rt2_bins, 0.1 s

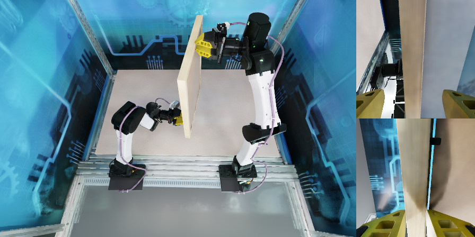R 315 -57 580, 11 99 -1, 0 -1 -100, 17. L 257 -13 156, -23 -97 4, 0 4 100, 55. Camera -184 0 955, 49 2 -87, 1 -100 -2

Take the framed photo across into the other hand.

0 128 127 128 128 128 128 255 127 125 128 128 128 128 105
